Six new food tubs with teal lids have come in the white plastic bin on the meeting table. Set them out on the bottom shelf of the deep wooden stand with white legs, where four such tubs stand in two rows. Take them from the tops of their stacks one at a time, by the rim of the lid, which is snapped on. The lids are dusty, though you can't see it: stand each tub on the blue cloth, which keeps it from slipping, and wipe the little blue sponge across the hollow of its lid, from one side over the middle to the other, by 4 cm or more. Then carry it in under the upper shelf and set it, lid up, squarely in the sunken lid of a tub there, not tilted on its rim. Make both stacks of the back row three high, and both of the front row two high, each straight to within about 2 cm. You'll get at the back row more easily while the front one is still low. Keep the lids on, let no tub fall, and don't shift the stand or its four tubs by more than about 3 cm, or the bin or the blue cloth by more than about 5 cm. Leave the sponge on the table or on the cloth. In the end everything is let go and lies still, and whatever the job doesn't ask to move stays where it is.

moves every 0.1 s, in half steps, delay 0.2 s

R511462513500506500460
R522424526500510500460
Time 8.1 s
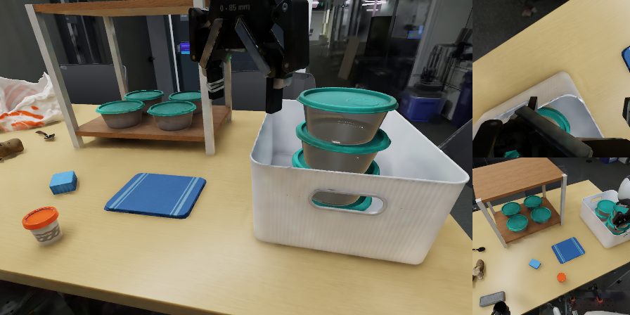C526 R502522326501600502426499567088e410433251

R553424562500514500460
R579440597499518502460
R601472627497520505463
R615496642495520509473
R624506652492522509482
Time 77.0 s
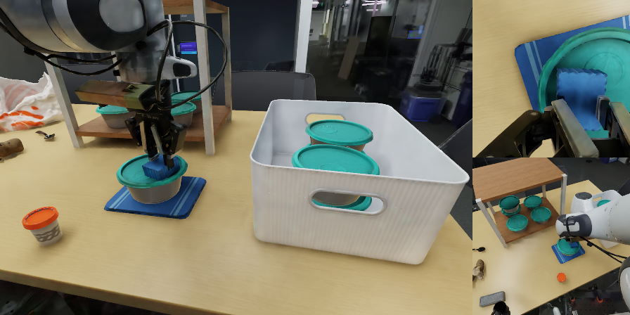C526 R459563367499600501409499542036e419434275

R504508500
R504508500
R503508502
R503506502
R503506504
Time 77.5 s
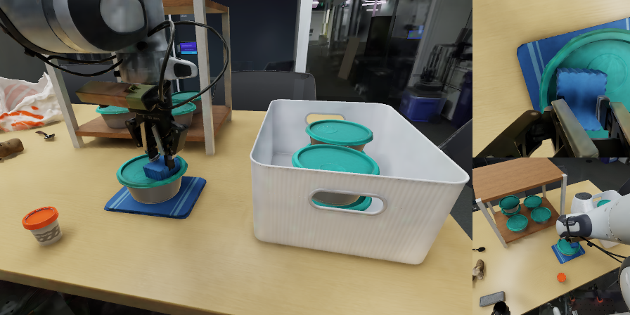C526 R460563367500600500408500540036e419434275

R503506504
R503506504
R503504504
R501504503
R501502503
R501502503
R491470504
R479436504
R444424510
R410418514500504500490
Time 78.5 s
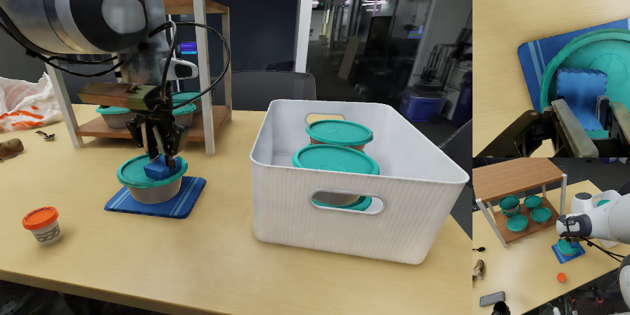C526 R460563367500600500408500539036e419434275

R367432520500508500490
R340450523500510500490
R326470524501512503490
R324486520501512503490
R326498515500514504490
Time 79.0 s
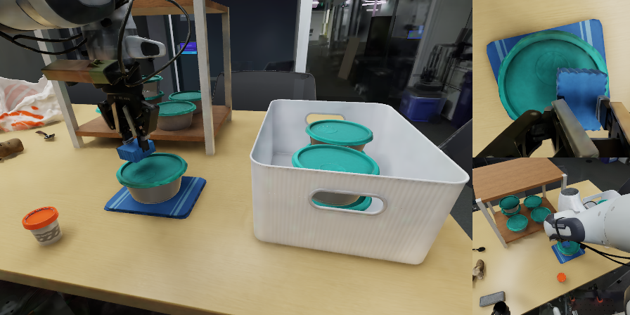C526 R443555373501600500408501538036e415433271

R331506515500514504490
R347522515500514504490
R361536519501514503490
R393558518503514504490
R421574518501512503490
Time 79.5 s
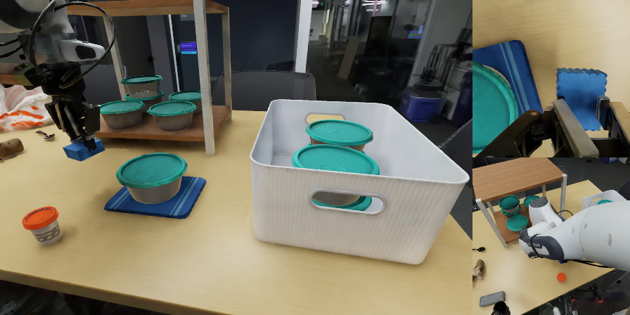C526 R412557377502600500409501540036e411433273

R456594512501510503490
R477606508500508500490
R486592504500508500490
R489574503500508500490
R494538503502508501490
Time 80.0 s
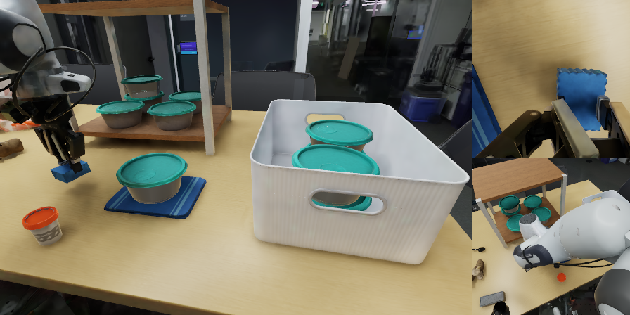C526 R401573379500600500409500542036e412436285

R497510505503508499490
R497496505503506499490
R498492503503506499490
R498492503502506501534
R498492503502506501534
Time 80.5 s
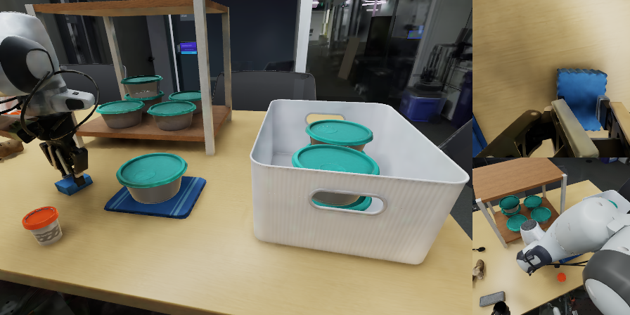C526 R400580379500600499410500543036e414438291

R498492503502506501534
R498492503502506501527
R498490503503506499518
R496490503503506499509
R497490501
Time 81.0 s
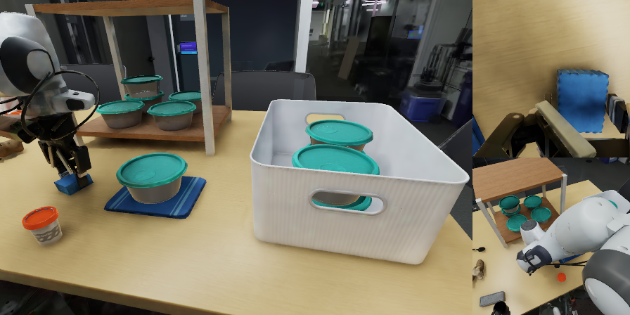C526 R400580379500600500410500543065e414438291

R497492501
R498492499
R499492497
R499494497
R502498497
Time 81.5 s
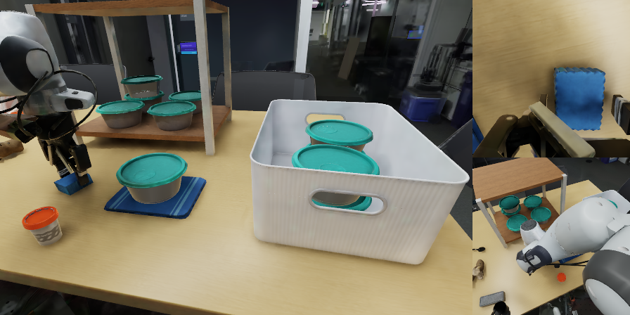C526 R400580380500600501411500545070e414438291

R503500495
R501502494
R509458491497498494464
R515414490494494485464
R536398488491486463467
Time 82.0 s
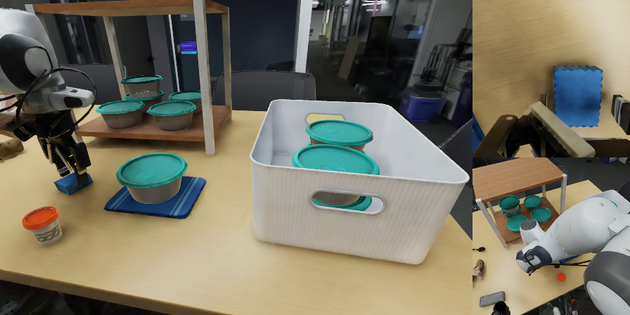C526 R400579380500600501411500545068e414437290

R552398488488478443477
R563414485484474429486
R565432486483472424495
R565442490482472421500
R565446495480470420500
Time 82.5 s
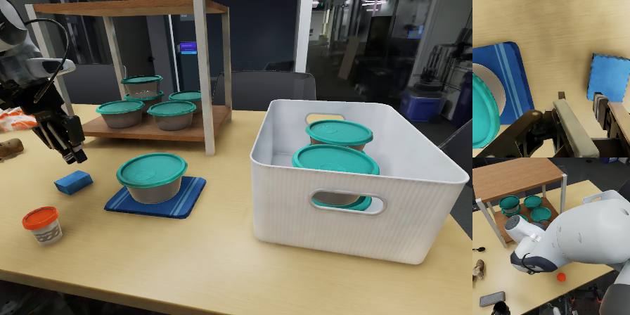C526 R409563376531595496411530534034e410435281

R555468492479470422500
R544492490479470422500
R531530485478472424500
R521558479478472428500
R527570485483480449500
